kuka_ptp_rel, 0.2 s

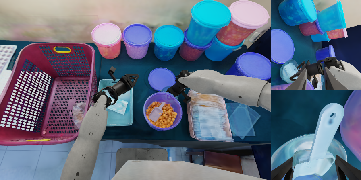R joints -57 -40 101 77 96 54 1, 500 -175 62, -14 14 -98, -59 79 20, 61. L joints -14 14 -9 -112 80 36 -8, 504 65 305, 69 -68 -25, -8 -41 91, 26. Torso joints -88. Base. Head 0 66. Camera 166 61 896, 41 1 -91, 1 -100 0

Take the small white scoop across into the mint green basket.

R: PTP_REL {A1 -1.71, A2 -2.22, A3 -1.19, A4 3.24, A5 -1.15, A6 0.00, A7 1.64}
R: GRIP(56.3)
L: PTP_REL {A1 0.08, A2 1.51, A3 -1.39, A4 -0.14, A5 1.59, A6 -1.43, A7 -0.99}
L: GRIP(26.6)
SET_base({forward 0.3, left 0.0, turn_left 0.03})
